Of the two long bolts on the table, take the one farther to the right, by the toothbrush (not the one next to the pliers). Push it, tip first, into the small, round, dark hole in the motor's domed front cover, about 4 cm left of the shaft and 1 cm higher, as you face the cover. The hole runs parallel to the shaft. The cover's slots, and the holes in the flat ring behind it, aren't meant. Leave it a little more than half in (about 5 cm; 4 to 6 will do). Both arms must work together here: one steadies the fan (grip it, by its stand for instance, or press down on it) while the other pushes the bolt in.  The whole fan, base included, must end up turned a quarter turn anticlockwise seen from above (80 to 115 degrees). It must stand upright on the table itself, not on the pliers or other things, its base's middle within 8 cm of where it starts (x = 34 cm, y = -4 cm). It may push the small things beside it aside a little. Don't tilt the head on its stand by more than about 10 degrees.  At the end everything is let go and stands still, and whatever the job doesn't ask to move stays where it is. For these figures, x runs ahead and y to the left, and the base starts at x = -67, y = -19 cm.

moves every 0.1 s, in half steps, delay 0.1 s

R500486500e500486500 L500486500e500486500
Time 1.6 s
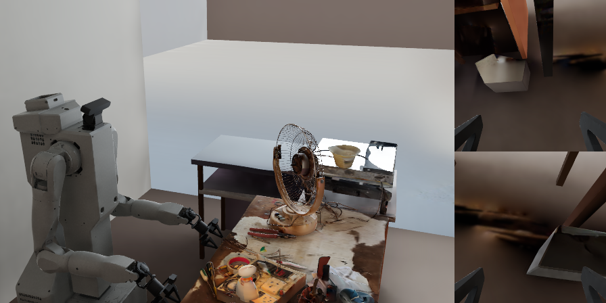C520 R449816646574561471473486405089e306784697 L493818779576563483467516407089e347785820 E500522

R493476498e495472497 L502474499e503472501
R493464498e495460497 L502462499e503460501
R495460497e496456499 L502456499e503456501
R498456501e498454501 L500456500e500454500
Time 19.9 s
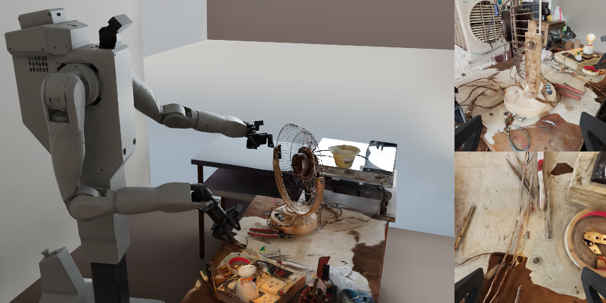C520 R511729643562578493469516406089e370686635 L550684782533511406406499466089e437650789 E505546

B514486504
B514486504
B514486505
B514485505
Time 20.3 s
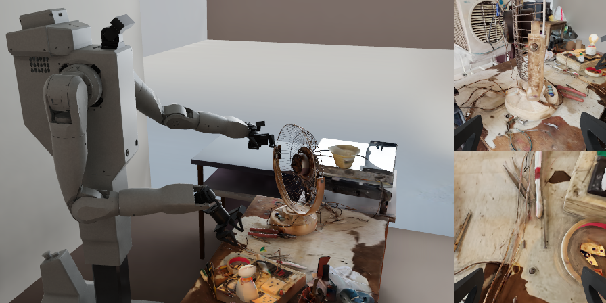C520 R515729640562578493469516406089e373686631 L552684780534511407406499466089e439650786 E505546

B514485505
B514485505
B511489503
B507493501
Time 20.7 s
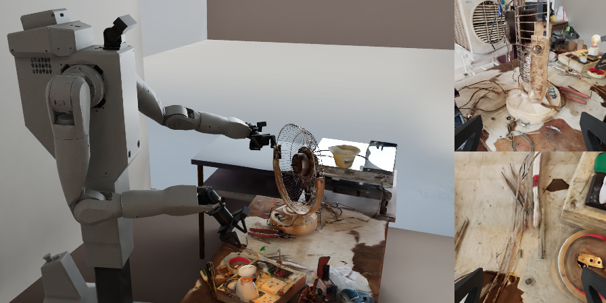C520 R518729638562578494470516406089e376686628 L554684778535511407407499465089e441650783 E505546

B504496501
hold
hold
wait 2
R508522498498500500460 L503498470500500500481
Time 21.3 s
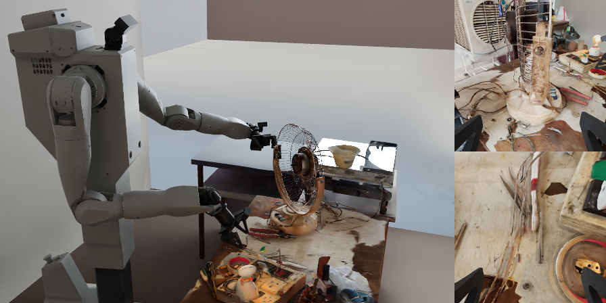C520 R518729637562578494471516406089e377686626 L554684777535511407407499464089e441650782 E505546

R514544494498500500460 L508498444502500500481
R516554492498500500460e521498467 L506500432500500500491
R512530490498500500460e517498465 L501506458
R512522486498500500476 L499510462
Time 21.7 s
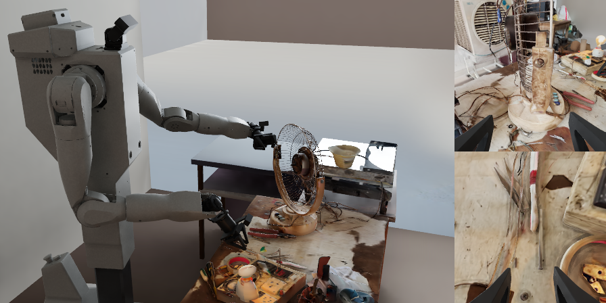C520 R520738638562578494471516406023e380686624 L556682770536511407407501464070e438652782 E505546

R512520486498500498492 L503506464e486506504
R512522494 L503504464e484504508
R508520496 L501500470
R506514496 L504496484500498500500
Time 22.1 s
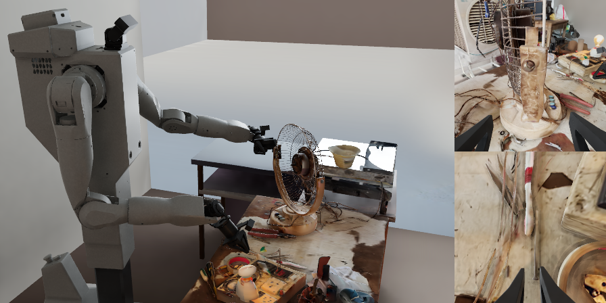C520 R522741636562578493470516406014e382685621 L556684763535512407406500465070e437654781 E505546

R508508498e512498484 L504498484
R506508496e512498484 L501502482
R506510492 L501502482
R506512492 L501502482
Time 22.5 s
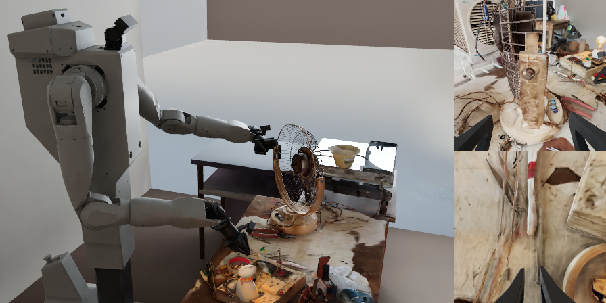C520 R523744636563578493471516406014e383685619 L557683760536512407407500464070e436655781 E505546

R506508496 L502500486
R504502498 L500500492e492498506
R504496498 L500502496e492498508
R502496498
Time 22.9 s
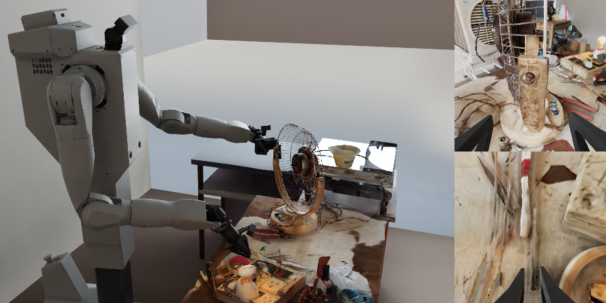C520 R523746635562578493470515406014e384685619 L557684757535512407406500465070e435655781 E505546

R502496498
R502496498 L502494502
hold
hold
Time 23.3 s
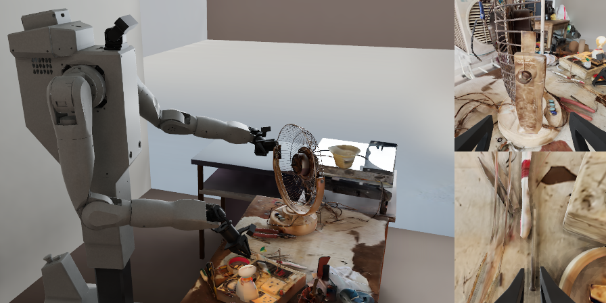C520 R523746635563578493471515406014e384685619 L557684757535512407407500464070e435655781 E505546

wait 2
R502502500 L506500486500498500500
R504508500 L511500474
R504510500 L511500466
R502506500 L507500476
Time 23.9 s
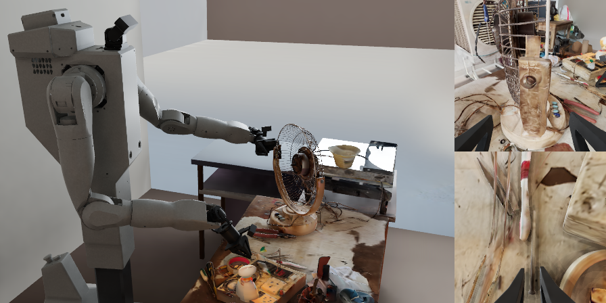C520 R524747635563578493471515406014e385685619 L558684757538512408407500462070e435655781 E505546

R500502502 L507500478
R500502502 L509500478
R500504502 L509498478
R500504502 L509496480
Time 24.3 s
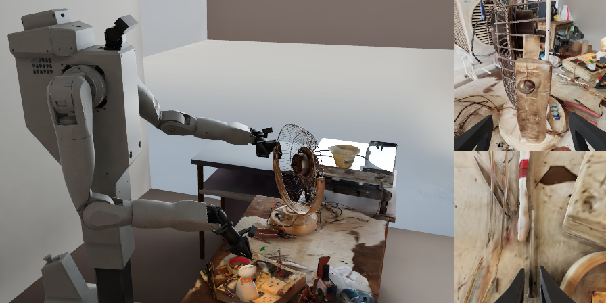C520 R524747635563578493471515406014e385685619 L559684754537512408407500462070e435656780 E505546

R500504502 L507498480
R500504504 L509498480500500500500
L507498482
L506496486
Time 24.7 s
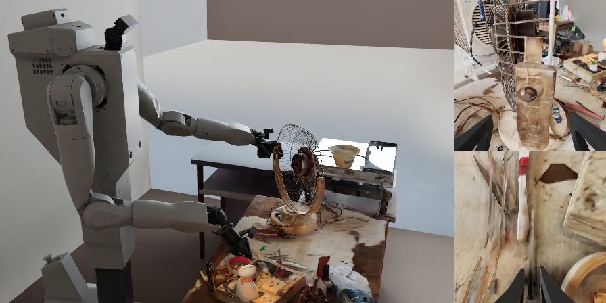C520 R524748635563577493471515406014e385685619 L560685751538512408408500462070e436656778 E505546

L504496490
L504496494
L504496494
L502496494
L502498494
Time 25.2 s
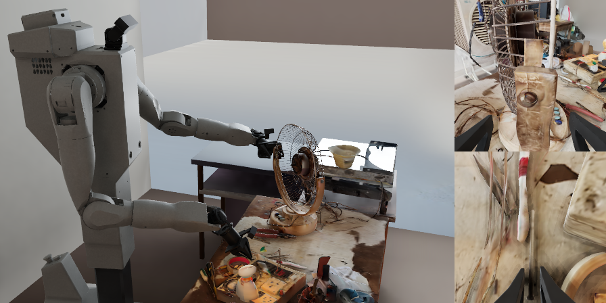C520 R524748635563577493471515406014e386685619 L561684750538512408407500462070e436656778 E505546

hold
hold
hold
hold
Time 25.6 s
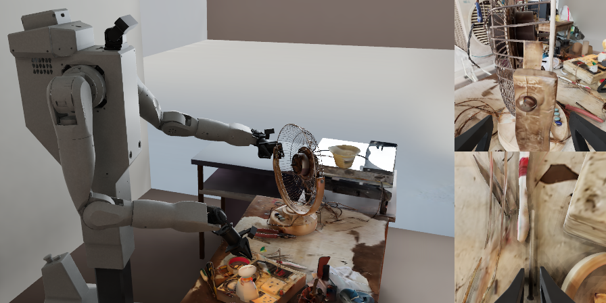C520 R524748635563577493471515406014e386685619 L561684750537512408407500462070e437656778 E505546

hold
R498500500500500502486 L500498502500498500460
R498500500500500502486 L500498500500498500460
R498500494 L498500500500500500460
R498500494 L498498502500500500464
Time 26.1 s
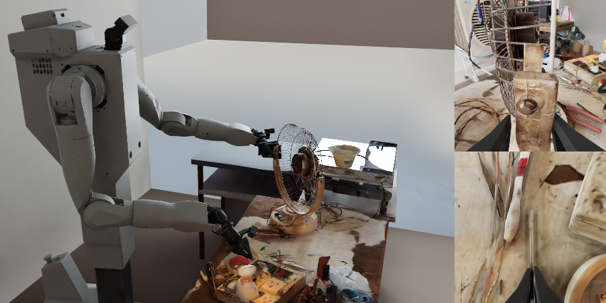C520 R525748636563577494471516406003e386685619 L561684749537512408407500463031e437656778 E505546

R498500494 L502498504500498500470
L500498502500500500470
L500500502500500500470
R498470502
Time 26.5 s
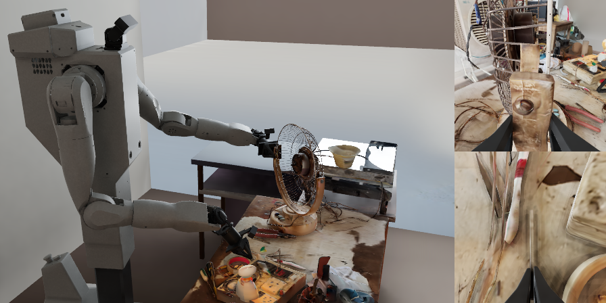C520 R525748635563577493471516406003e386685619 L561684749537512408407500463032e437656778 E505546

R498440506
R504418512
R509416538510492496498
R502434556516484498498
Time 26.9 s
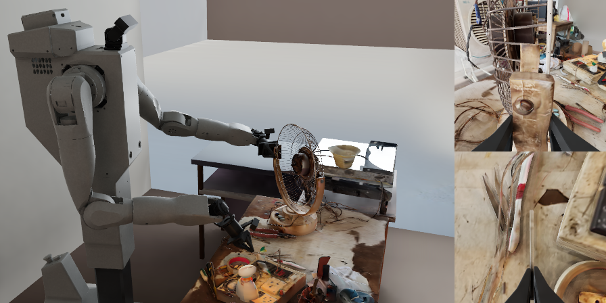C520 R527735634563578493471514405003e386685619 L561684749537512408407500463032e437656778 E505546

R500440564518480499498e501498482
R502442562516480500498e509496476
R508436558514480498498
R515434542514484496498
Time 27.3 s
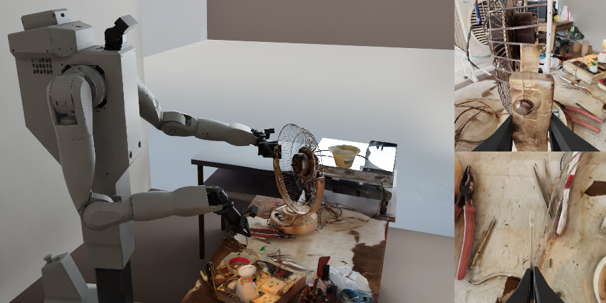C520 R524729647560580509482524405003e386685618 L561684749537512408407500463032e437656778 E505546

R519442531512490496498
R515452532510490496498e523494469
R511458532508490496498e525492459
R513460526506490496498
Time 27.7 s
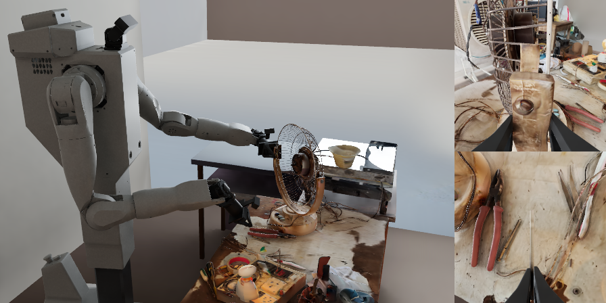C520 R525722654558579519490531405003e389685616 L561684749537512408407500463032e437656778 E505546

R516460510504494496498
R512464516506496496498e521492467
R507468520506494496498e521490457
R510472510504494496498
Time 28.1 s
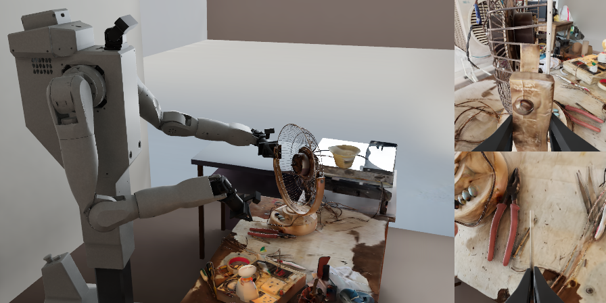C520 R525718660556578526495535406003e392684610 L561684749537512408407500463032e437656778 E505546

R514472498
R510472512504498496498e521490469
R507474520506496496498e521488459
R510474510504496496498
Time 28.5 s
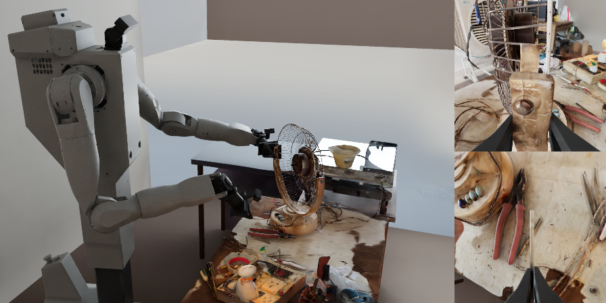C520 R525716662555578529498536407003e394683606 L561684749537512408407500463032e437656778 E505546

R516478488
R510482500
R504486508
R502486508
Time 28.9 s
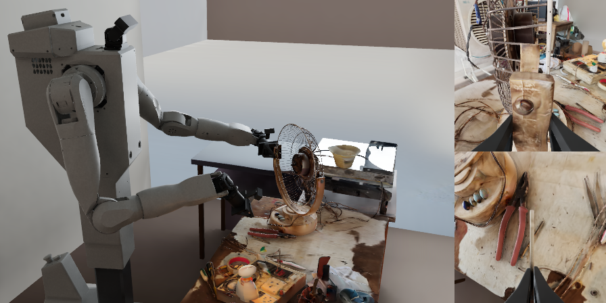C520 R527715659557578527496535406003e396682603 L561684749537512408407500463032e437656778 E505546

R502488506
R502490502
R502494500
R502496500
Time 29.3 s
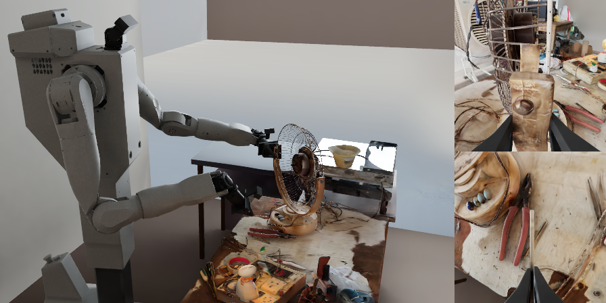C520 R527713660557577528497536407003e396682603 L561684749537512408407500463032e437656778 E505546

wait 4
R500498502e500498498
R504494508502498498498e506496498
R506490516e512494498
R511486524504496498498e520492497
R515478534506494500498e528490497
R519476537506492498498e534488497
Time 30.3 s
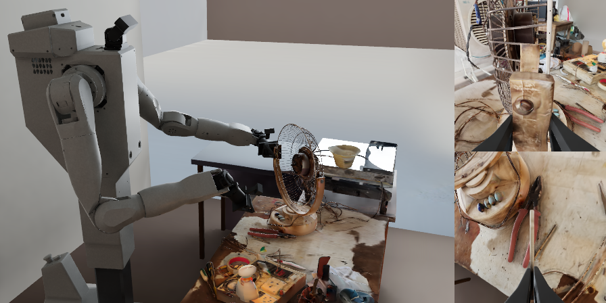C520 R528711664558575531500538408003e399681603 L561684749537512408407500463032e437656778 E505546

R523470541506492498498e538486495
R523466547508490498498e542484495
R523464551510490498498e546482495
R526462553510490498498e550478493
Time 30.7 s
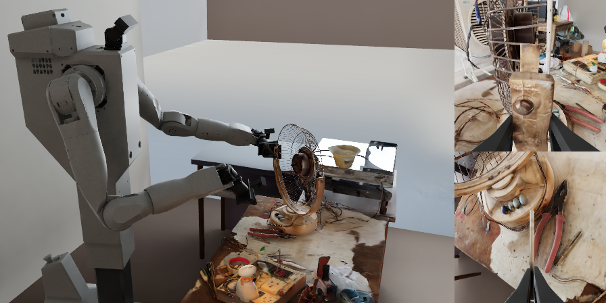C520 R532705675556572541508544411003e407678602 L561684749537512408407500463032e437656778 E505546

R524462555508490498498e554476492
R526458555508488498498e556472492
R526454555508488498498e558470490
R525454551508490498498e560466490
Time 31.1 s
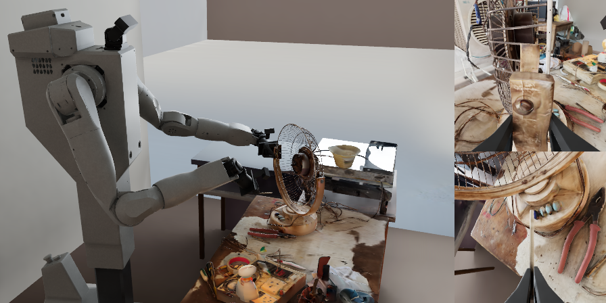C520 R535699687552569550515550415003e417674600 L561684749537512408407500463032e437656778 E505546

R523456549508490498498e560464490
R523458547506488498498e560462490
R525460541506490500498e560458490
R525458539506490500498e560456488
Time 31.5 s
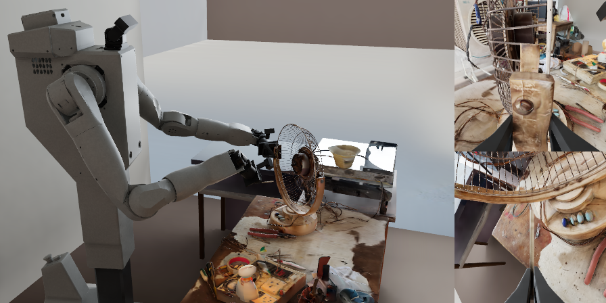C520 R538692698547566558522555419003e428667599 L561684749537512408407500463032e437656778 E505546

R525460535504492500498e560454488
R525462529504492500498e558452488
R525462525504494500498e554452488
R527464519502494500498e552450489
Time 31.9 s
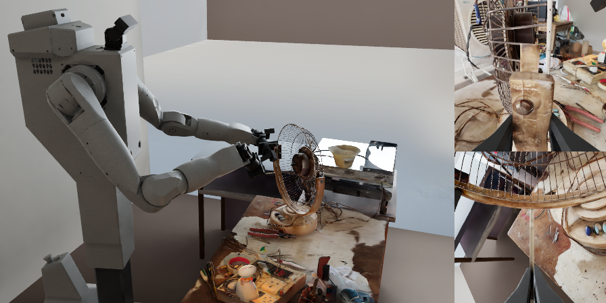C520 R540686706543565563526558423003e439659597 L561684749537512408407500463032e437656778 E505546

R526466515e550448489
R526466511502496500498e548448489
R528466507e544450489
R530470501500498500498e540450491
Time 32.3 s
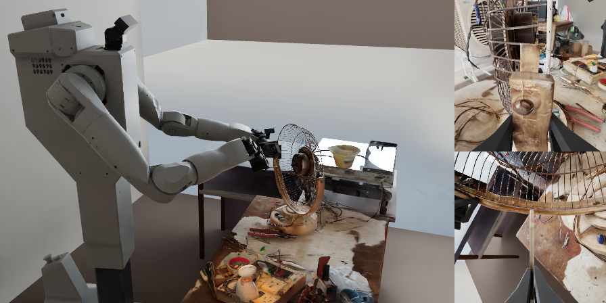C520 R543681709540564565528559425003e447651595 L561684749537512408407500463032e437656778 E505546

R528472499e538452491
R526472499e534452491
R526474497500500500498e530456491
R526476495e528458493
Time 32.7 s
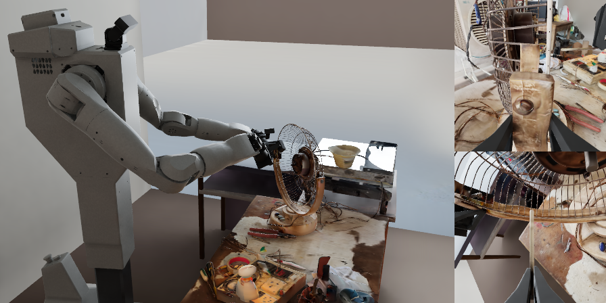C520 R548677710539564566529560425003e454642593 L561684749537512408407500463032e437656778 E505546

R526478493e524462493
R522480493e520466493
R520482493e516472494
R516486494e512478496
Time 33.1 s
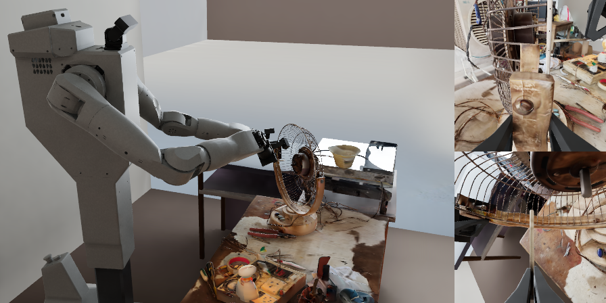C520 R551674709539564566529560425003e458636592 L561684749537512408407500463032e437656778 E505546

R512488494e508484496
R506492496e504490498
R502498498e502494498
hold
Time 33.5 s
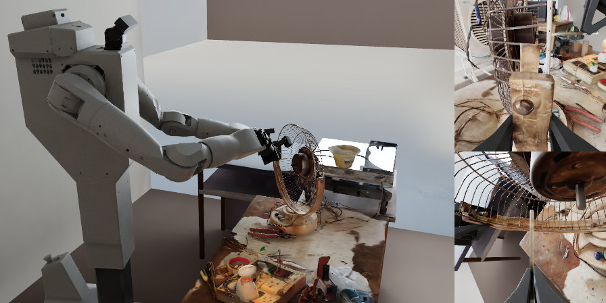C520 R553672708539564566529559425003e459633592 L561684749537512408407500463032e437656778 E505546

hold
hold
hold
R510498500
R516498502
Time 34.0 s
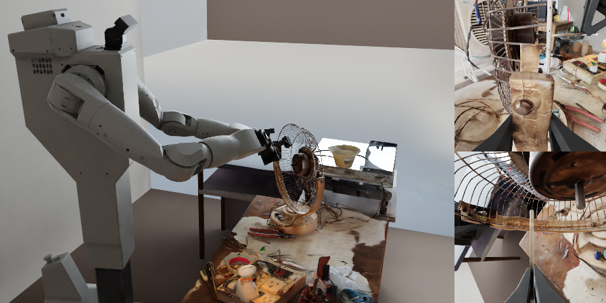C520 R553673708539564566528560425003e460633592 L561684749537512408407500463032e437656778 E505546

R518498501
R514496508
R510494512
R510496512
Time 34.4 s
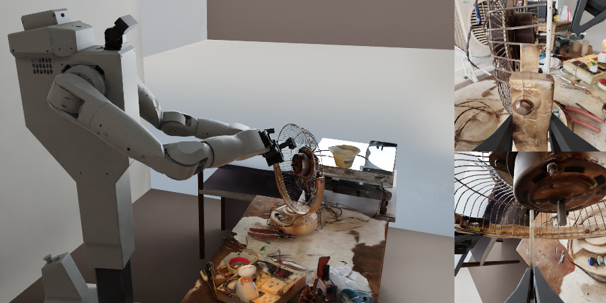C520 R558673707540564565527560425003e460632593 L561684749537512408407500463032e437656778 E505546

R508496510
R502498506
R496498506
R496498506
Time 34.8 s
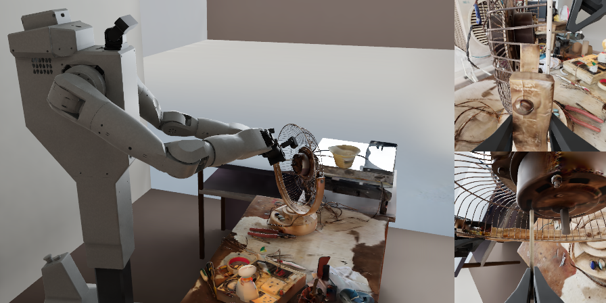C520 R559673707540564565527560425003e461632594 L561684749537512408407500463032e437656778 E505546

R496500506
R496500506
R496498506
R498498504
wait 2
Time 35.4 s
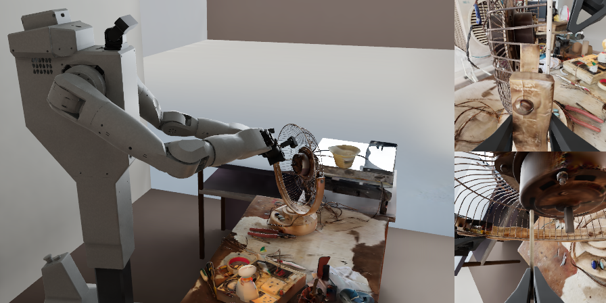C520 R559673708540564565528560425003e461632595 L561684749537512408407500463032e437656778 E505546

hold
R502500504
R504502508498500500498
R506500508
R506498506
R508496504
R508498502498502500498
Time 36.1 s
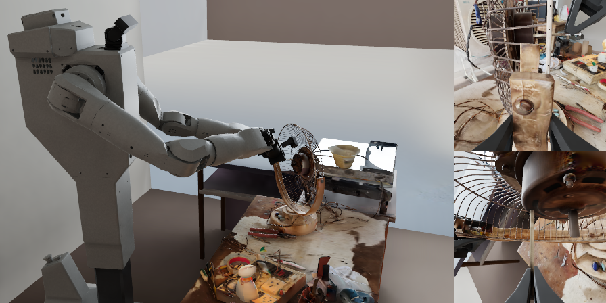C520 R560673709540565565528559424003e462631597 L561684749537512408407500463032e437656778 E505546

R506498502
hold
hold
hold
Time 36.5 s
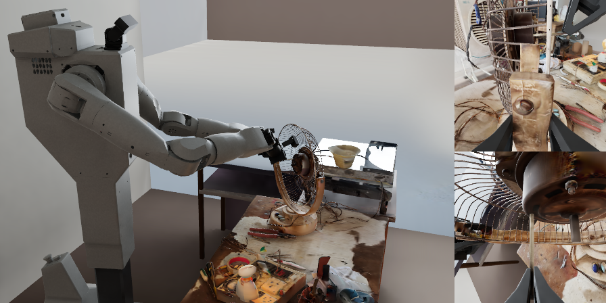C520 R561673710540565564527559424003e463631598 L561684749537512408407500463032e437656778 E505546

hold
R516500504
R530500509
R534498513
R528498513
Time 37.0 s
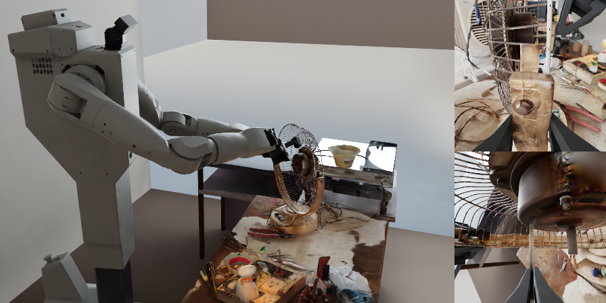C520 R565674711540565564527559424003e464630601 L561684749537512408407500463032e437656778 E505546

R524498509
R514500506
R512500506
R512498506
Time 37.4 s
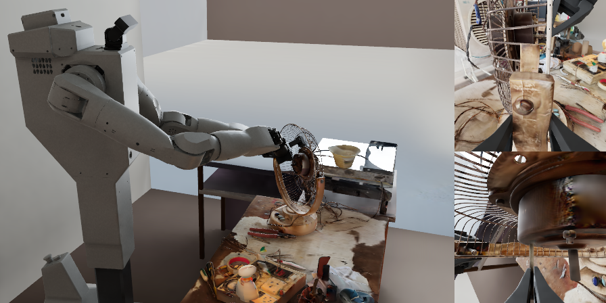C520 R568674712540565564527559424003e465628606 L561684749537512408407500463032e437656778 E505546

R514498506
R514498506
R514498506
R510500504
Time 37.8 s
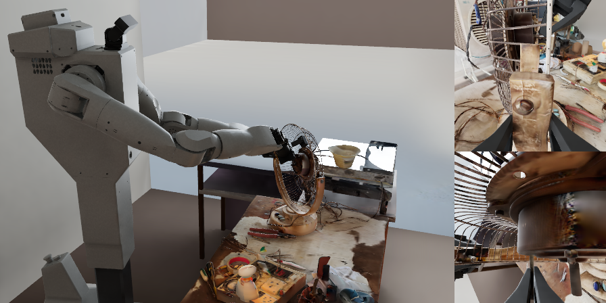C520 R571674713540565564527559424003e466627608 L561684749537512408407500463032e437656778 E505546

R504498502
hold
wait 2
R500498498500500498528
R500498498500500498528
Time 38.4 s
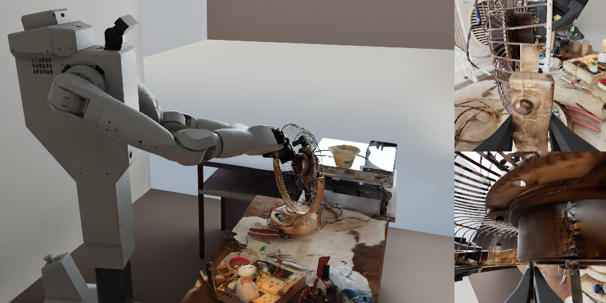C520 R572674713541565564527558423006e466627610 L561684749537512408407500463032e437656778 E505546

R496492490500500500521
R490484486
R469480471
R451482455
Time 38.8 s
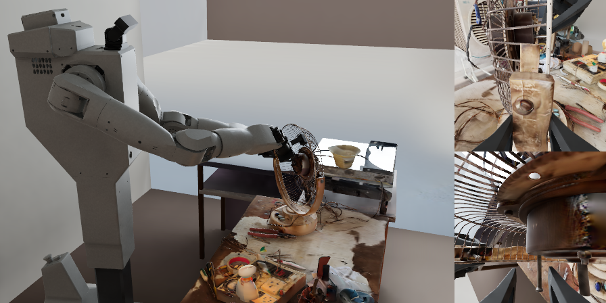C520 R569672713540565564529558424029e466627607 L561684749537512408407500463032e437656778 E505546

R461494463
R457510463
R439524466
R411518479
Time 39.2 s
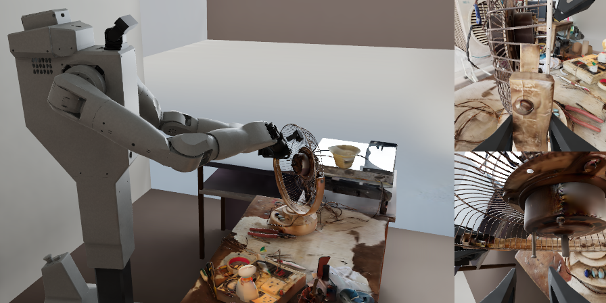C520 R563666707542565564529557423029e464628595 L561684749537512408407500463032e437656778 E505546

R441520476
R453520459
R452518447500504500500
R438516442502504498500
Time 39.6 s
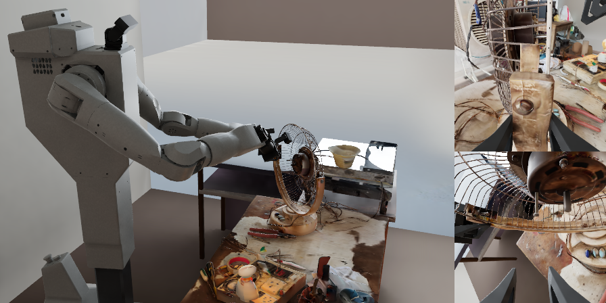C520 R551667702541565564530557424029e458631585 L561684749537512408407500463032e437656778 E505546

R459522455
R472522445502506498500 L496498498500496500490
R482518432502508494500 L490498496500492500490
R474514425504506494500 L486504494502490500490
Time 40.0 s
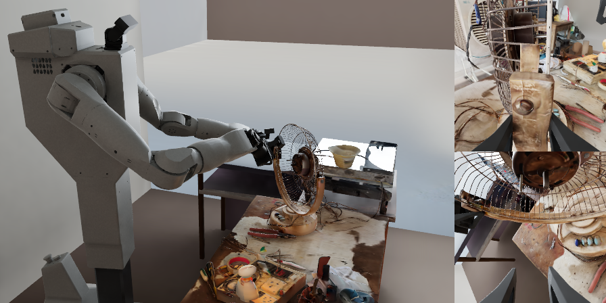C520 R544667693545562565530557424029e452633573 L560684749539512409408500461032e435657778 E505546

R482522436502506498500 L490506496502494502490
R488522434502508496500 L484504494500488502490
R486518430504508494500 L478500491500482502490
R478514427504508492500 L468508487500478502490
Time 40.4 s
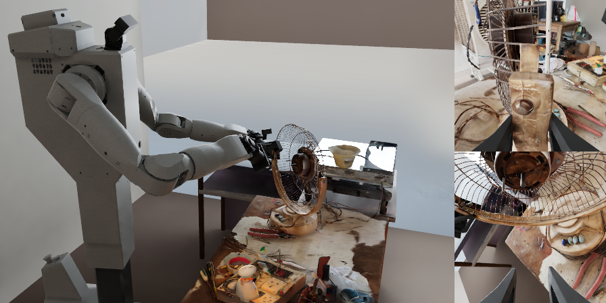C520 R542668681550558564531558424029e445633563 L557684746545512412411501454031e427660780 E505546

R484520438502508496500 L478508495500484502490
R486522436502508496500 L476506495500484502490
R484518430504508494500 L472506491500480502490
R478516425504506494500 L466508489500474502490
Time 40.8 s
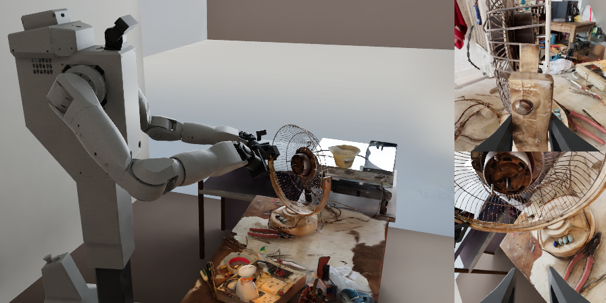C520 R541669669557553563530557424029e438633554 L553684743555512417417501445031e416664781 E505546

R484520436500506498500 L476508495500480502490
R488520432500508496500 L476504491500480502490
R486514430504508492500 L474504485500476502490
R478514429504508492500 L470506485500472502490
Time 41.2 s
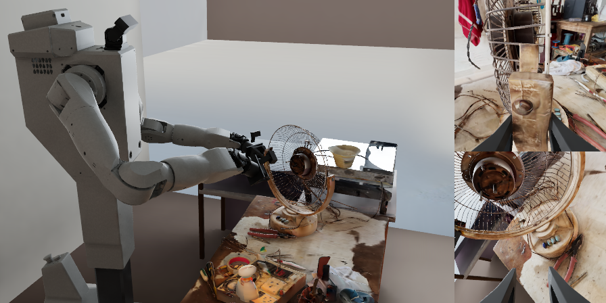C520 R540669657562549562531557424029e430631546 L548684740565513425425501434031e404668781 E505546

R480524419502510496500 L465504479498466502490
R482524423502508496500 L461502469498462502490
R484516440502506496500 L461506465498458502490
R485514456500504498500 L461504461498460500490
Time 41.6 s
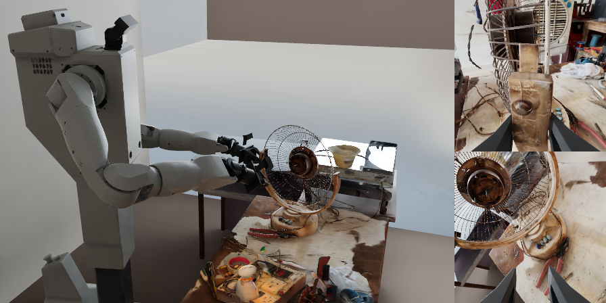C520 R538671643567546559529557423029e422630539 L541684733581513443442502419031e390673775 E505546

R487512478 L465500457498460500490
R492510492 L467502455498460502490
R492510500 L471504453498460502490
R492510502 L472504449496460502490
